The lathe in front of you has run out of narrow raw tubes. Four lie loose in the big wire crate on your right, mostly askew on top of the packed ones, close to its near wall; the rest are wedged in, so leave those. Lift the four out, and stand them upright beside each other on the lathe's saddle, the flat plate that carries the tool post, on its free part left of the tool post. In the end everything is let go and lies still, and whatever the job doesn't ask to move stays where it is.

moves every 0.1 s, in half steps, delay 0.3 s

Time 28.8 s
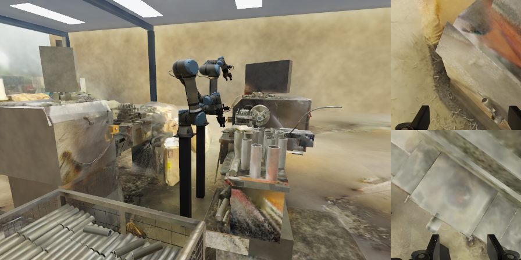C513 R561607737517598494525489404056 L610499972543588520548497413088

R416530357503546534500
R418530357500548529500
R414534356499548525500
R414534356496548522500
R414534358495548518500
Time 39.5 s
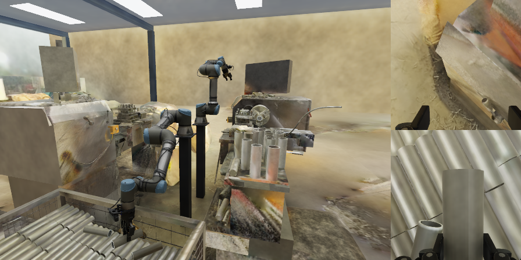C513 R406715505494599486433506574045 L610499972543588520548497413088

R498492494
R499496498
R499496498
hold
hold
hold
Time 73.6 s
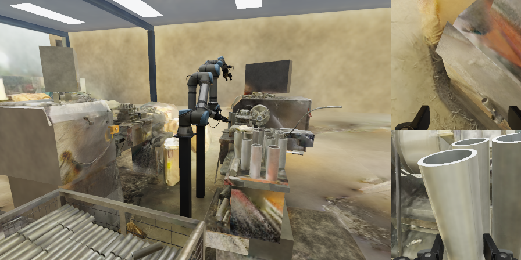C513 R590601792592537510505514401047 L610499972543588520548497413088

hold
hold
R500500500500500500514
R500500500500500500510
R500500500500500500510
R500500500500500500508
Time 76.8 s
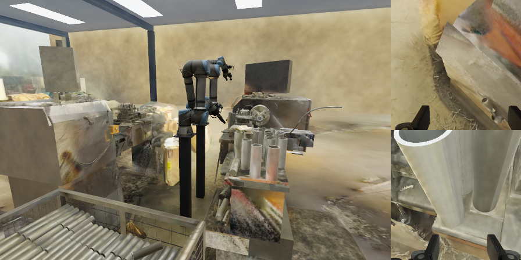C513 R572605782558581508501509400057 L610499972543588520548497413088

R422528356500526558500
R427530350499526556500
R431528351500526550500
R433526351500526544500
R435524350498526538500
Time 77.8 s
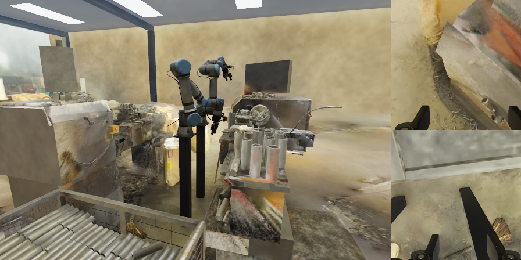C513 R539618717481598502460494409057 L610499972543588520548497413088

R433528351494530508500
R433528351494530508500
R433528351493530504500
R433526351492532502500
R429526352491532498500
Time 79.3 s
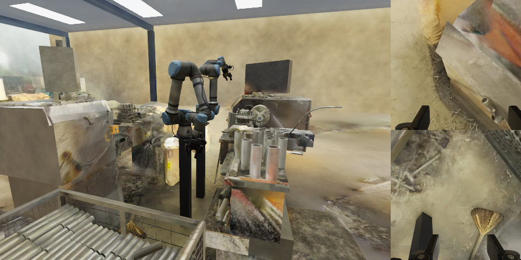C513 R490638610476597503409479465057 L610499972543588520548497413088

R430538354487526491500
R430540356485526492500
R432542353485526492500
R432544355487526489500
R430546356487524489500
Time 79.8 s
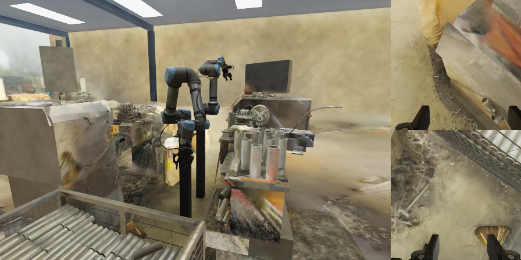C513 R474646576483598497402482488057 L610499972543588520548497413088

R431552357487526489500
R431556357487524489500
R432562361489526489500
R430566364490524486500
R434576369490526488500
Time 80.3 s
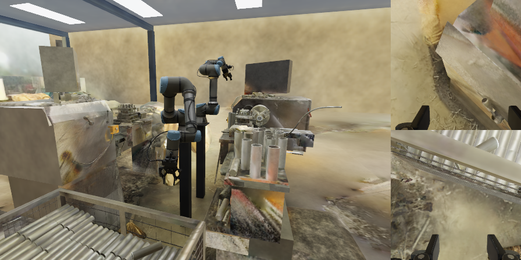C513 R458657542489599489401490509057 L610499972543588520548497413088

R435584373490526488500
R440594390493526490500
R443600402495526489500
R451620420501530487500
R453634430502536485500
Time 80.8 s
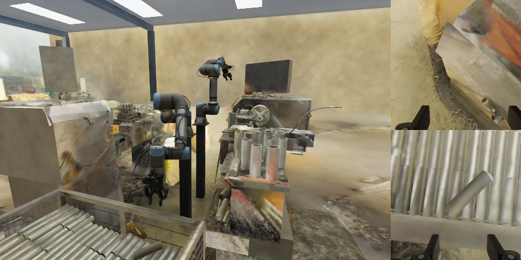C513 R444673515495598483404500527057 L610499972543588520548497413088

R462634455504536486500
R469622471505534488500
R482594488506528492500
R486574496506524492500
R495546504505518495500
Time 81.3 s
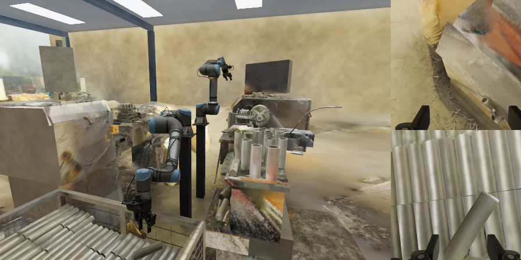C513 R433702498501599484416510553057 L610499972543588520548497413088

R495534504503514497500
R499516504500506500500
R498508501
hold
R500490494
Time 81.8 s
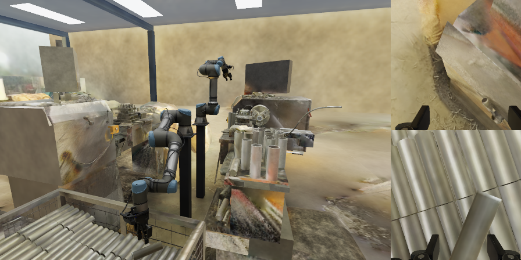C513 R431714497503599486424511564057 L610499972543588520548497413088

hold
hold
R500492494
R501496496
R499496498
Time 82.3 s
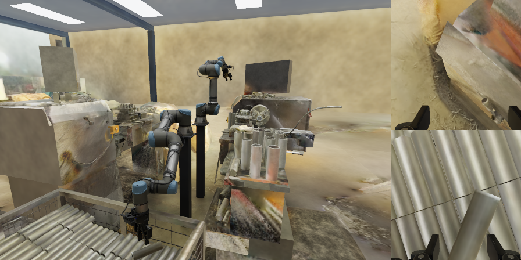C513 R431714498503599486424511564057 L610499972543588520548497413088

hold
R501504504
hold
hold
hold
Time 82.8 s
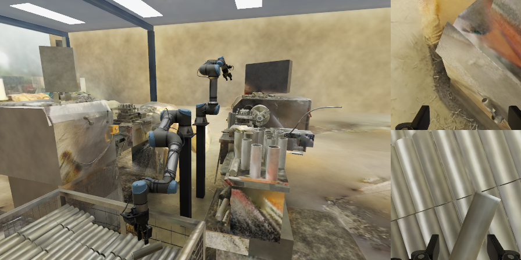C513 R431714498503599486424511564057 L610499972543588520548497413088

hold
R499514502501508498500
R498528507503516497500
R499550519509530493500
R499562532510538493500
R500560535511540495500
R502552535512536497500
R501544525508526498500
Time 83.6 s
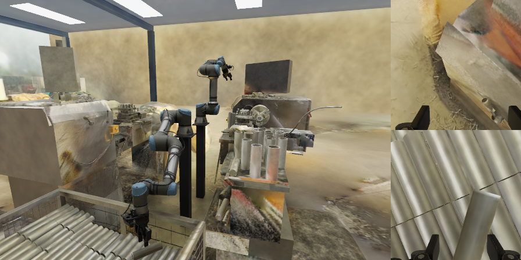C513 R431719499504599488435511575057 L610499972543588520548497413088

R503546518503520497500
R502544506498510499500
R502540501494504500500
R502530499
R501524502498500499500
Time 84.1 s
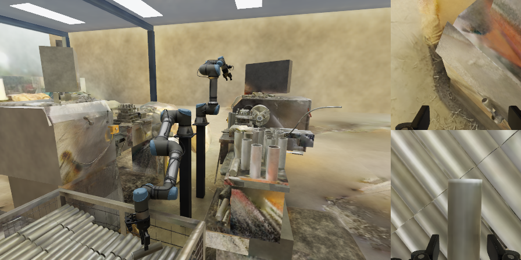C513 R431727503503599490452510587057 L610499972543588520548497413088

R499516502
R499514504
R499510504
R499510504
R499508502
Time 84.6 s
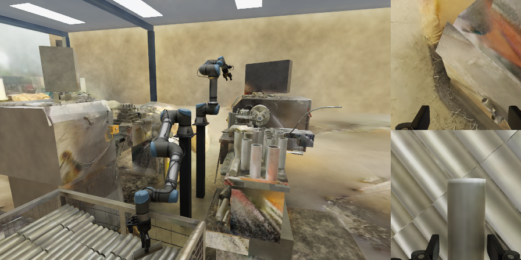C513 R432731502503599485452514587057 L610499972543588520548497413088

R498506501
hold
hold
hold
R500502500500500500460
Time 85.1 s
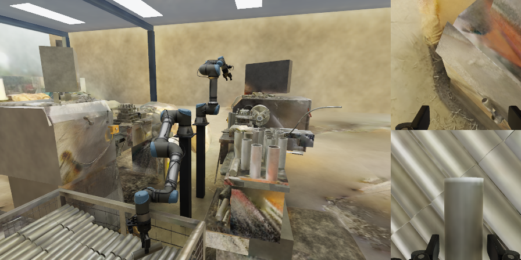C513 R432732503503599486453514587057 L610499972543588520548497413088

R500504500500500500460
R499502498500500500460
R499502498500500500460
R500502500500500500460
R500502500502500499460
hold
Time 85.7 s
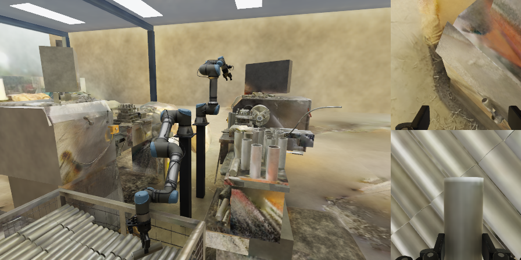C513 R432732503503599485453514587043 L610499972543588520548497413088

hold
R499498496500500500490
R495494491498500501490
R495488489
R495482489
R495474491504500499490
R495462491506500498490
R497458490
R497462490
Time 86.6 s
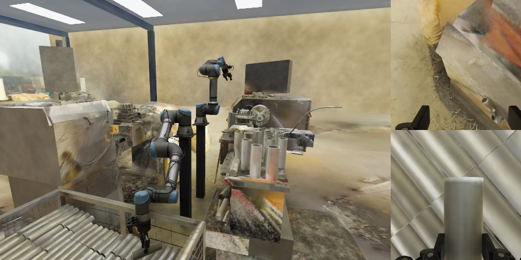C513 R431732503503599486453514587043 L610499972543588520548497413088

R497462488
R496456485
R495436462489502499490
R493426444482502497490
R495412439477510494490
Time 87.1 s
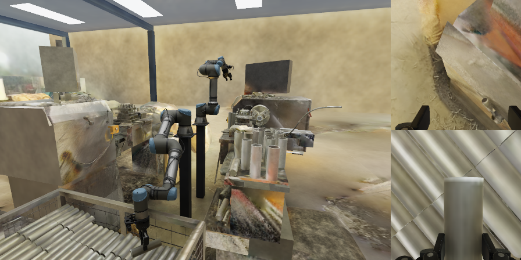C513 R430725503504599488453512587043 L610499972543588520548497413088

R498406442477516492490
R502420456483518492490
R503438468488512493490
R502466485495506497490
R501476489
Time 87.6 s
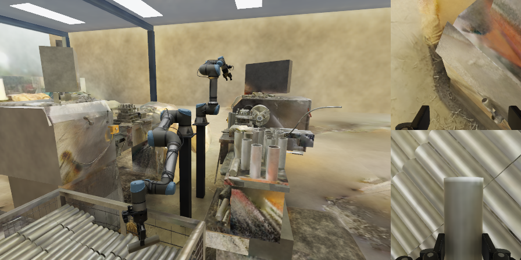C513 R430710492506597475461526589043 L610499972543588520548497413088

R499484490
R499486490
R499486490
R500490494
R501494498
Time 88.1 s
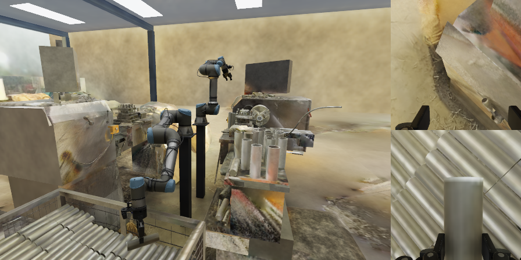C513 R430707491507596473464528589043 L610499972543588520548497413088

R501496498
hold
hold
hold
hold
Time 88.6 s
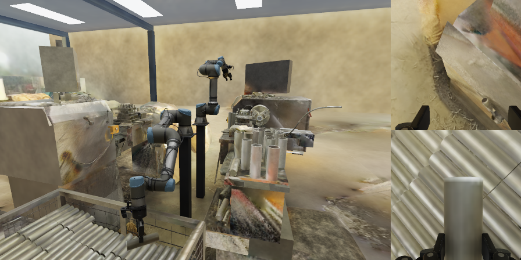C513 R430705490507596472464528589043 L610499972543588520548497413088

R504484499499506496490
R505468495496512493490
R516426498492528486490
R523396500491538482490
R541370528492544479490
R554362545494542479490
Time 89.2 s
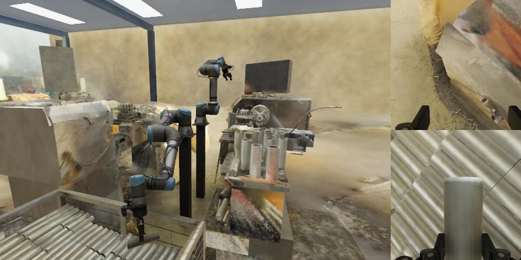C513 R431701490508595470472531591043 L610499972543588520548497413088

R564372580500526484490
R567382589503512489490
R573402610506494498490
R575410618507488504490
R575420626508480508490
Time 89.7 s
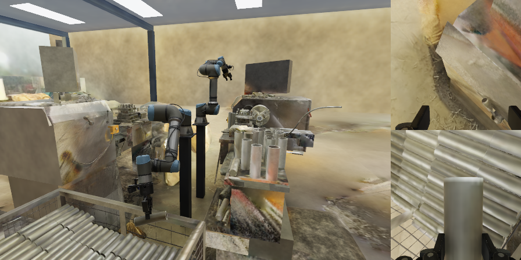C513 R443673503513593465501535594043 L610499972543588520548497413088

R574422629508476508490
R575428633509470510490
R575432635509468510490
R573436635510466512490
R572440638510464512490
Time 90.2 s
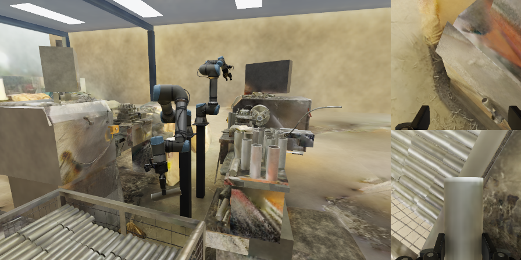C513 R459657530513595473487528595043 L610499972543588520548497413088

R572442638510460512490
R574444639509460510490
R574444639509458510490
R573446641509458510490
R573448641508454508490
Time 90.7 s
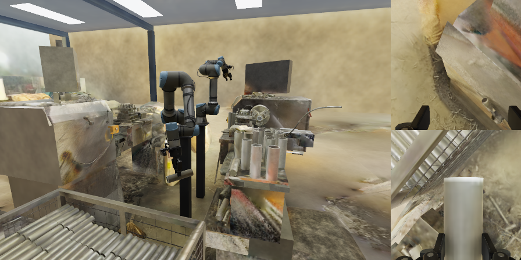C513 R478642565511598486455517588043 L610499972543588520548497413088

R573450641508454508490
R573452641508454508490
R574452643507452509490
R572452644505450505490
R573452641505450505490
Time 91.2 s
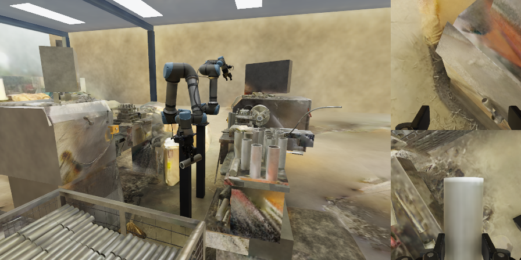C513 R495630598507600496426508567043 L610499972543588520548497413087

R573454641507450502490
R576456643507448502490
R574456643506446500490
R574456645504444499490
R574456643503444497490
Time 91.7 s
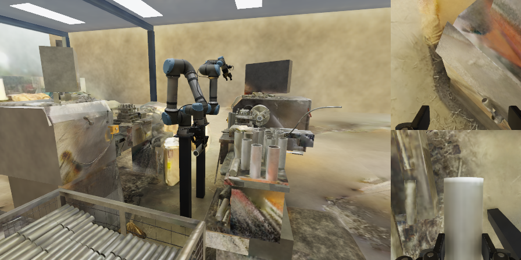C513 R511620628504600503407502537043 L610499972543588520548497413088

R572458646505442495490
R572456644505442495490
R570456646504442493490
R570454644503444489490
R568454647504444486490
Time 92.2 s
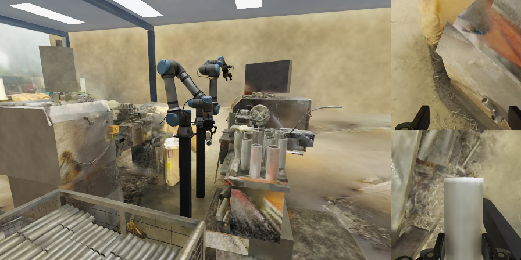C513 R529609664503600509401504488043 L610499972543588520548497413088

R566452646503444482490
R563450649503444481490
R560448647504446476490
R561448649506446476490
R559446650508448471490
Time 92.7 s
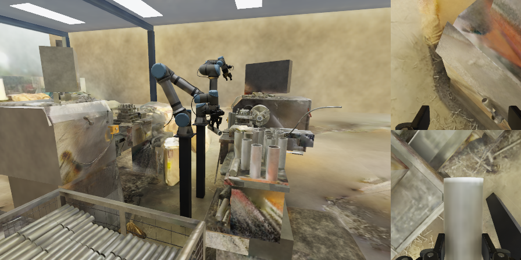C513 R545598698510599514418516446043 L610499972543588520548497413088

R559444652510450468490
R555444651512454463490
R555446651515454465490
R553444651518456460490
R553444651520458459490
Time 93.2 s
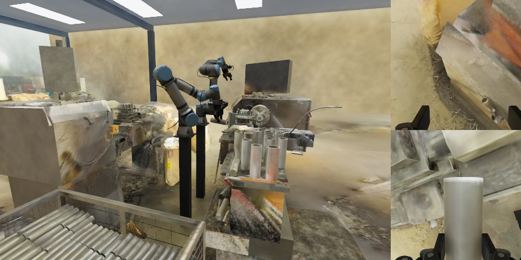C513 R559585733525593527452536420043 L610499972543588520548497413088

R551446646521462457490
R551450637519464457490
R548454626520468455490
R546456618522472454490
R541464601524476454490
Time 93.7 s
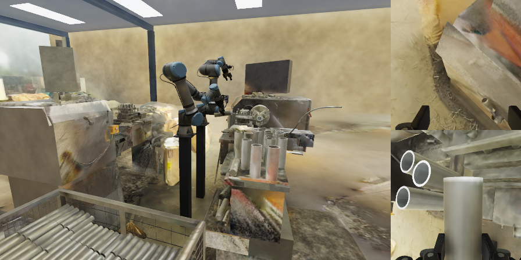C513 R571572767541575552495558419043 L610499972543588520548497413088

R536468590522480454490
R527476573520484455490
R520482565519486455490
R513488553516490454490
R509490545516494452490
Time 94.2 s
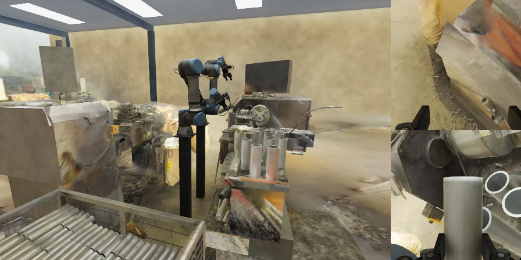C513 R580563790552546572533566433043 L610499972543588520548497413088

R502496535513500451490
R496500528513504449490
R486506516511510449490
R481510507511516449490
R473520493508522454490
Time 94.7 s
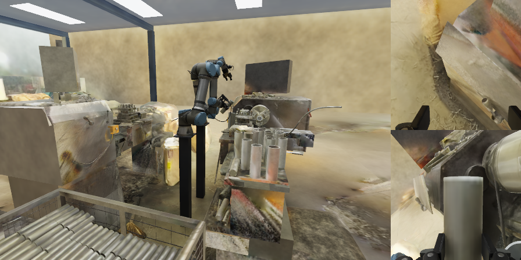C513 R582561799560518578558557442043 L610499972543588520548497413088

R466528483506526457490
R463542465503530466490
R462554453501534473490
R472570437493538483490
R480582429487540489490
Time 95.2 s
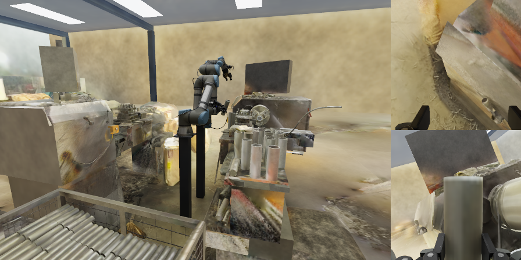C513 R575565798574484566566535434043 L610499972543588520548497413088

R502580427472538496490
R516572433464538498490
R530552446458532499490
R534542457460526499490
R537534475468516499490
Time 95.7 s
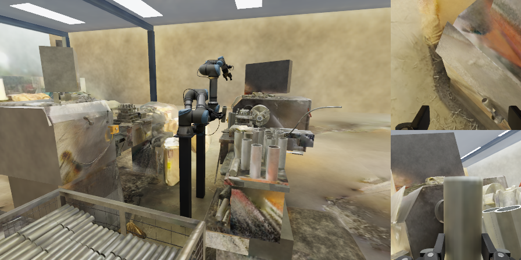C513 R572581783589485543546519413043 L610499972543588520548497413087

R533534484479510498490
R525528499492504500490
R517522501
R509512502
R504504499
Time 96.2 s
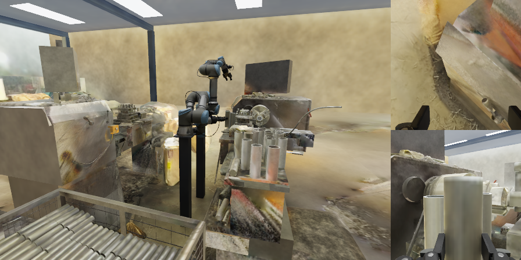C513 R579589778594492534534499406043 L610499972543588520548497413088

hold
hold
R508510500501500498490
R515520502503500497490
R515524502
R509520502
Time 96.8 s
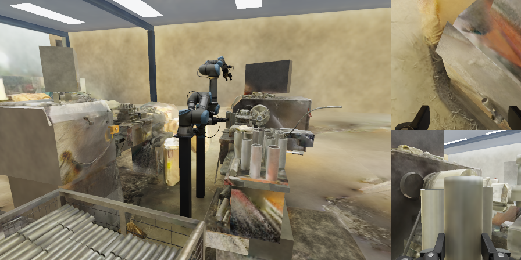C513 R581591778594492534534499406043 L610499972543588520548497413088

R502512501
R502506499
hold
hold
R499502498500500500514
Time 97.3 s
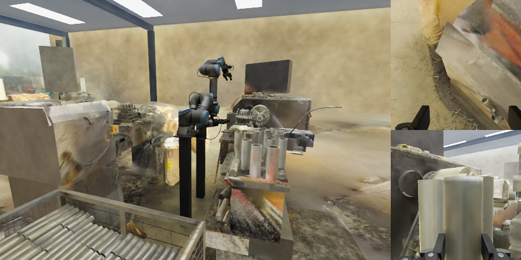C513 R583595779594491534534500406043 L610499972543588520548497413088

R499502498500500500514
R500500500500500500514
R500500500499500498512
hold
hold
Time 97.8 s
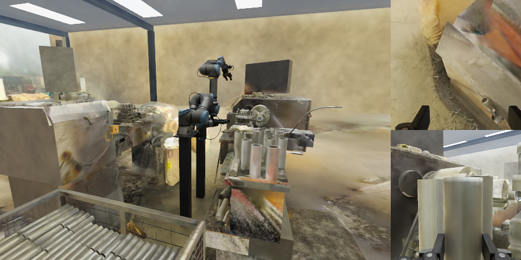C513 R583595778594491534534500406057 L610499972543588520548497413088

hold
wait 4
R491486496
R482474495
R468448488506498498500
R463434486512498497500
